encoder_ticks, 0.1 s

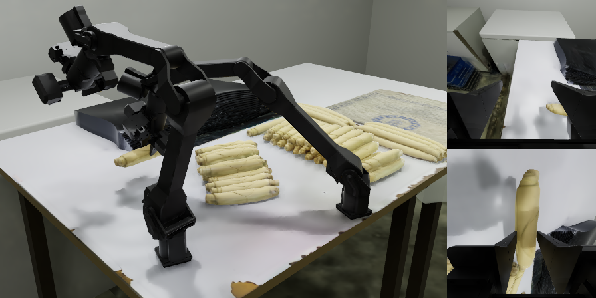R joints 53 137 130 -63 14 -59, 362 179 102, 39 13 -91, 86 31 41, 33. L joints 24 70 73 -44 0 0, 323 371 277, 70 30 -65, 40 -92 1, 86. Camera -811 461 604, 85 -36 -39, -39 -92 0
2653,3607,3526,1334,2205,1372,33,2318,2843,2884,1546,2052,2045,86

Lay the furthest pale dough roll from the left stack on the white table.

2660,3612,3522,1349,2209,1380,32,2318,2843,2884,1546,2052,2045,86
